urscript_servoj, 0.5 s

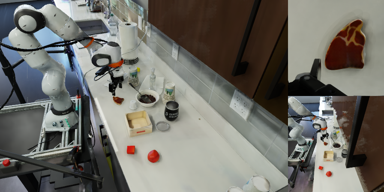R joints -2 -21 14 -164 9 143 40, 343 65 76, 0 0 -100, 60 80 -1, 88. Camera 260 -1049 925, 18 76 -63, 97 -23 0
servoj([-0.0320, -0.3688, 0.2488, -2.8562, 0.1574, 2.4936, 0.7038])
rq_move(0)

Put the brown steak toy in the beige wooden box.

servoj([-0.0536, -0.2729, 0.2454, -2.8752, 0.1391, 2.6099, 0.6919])
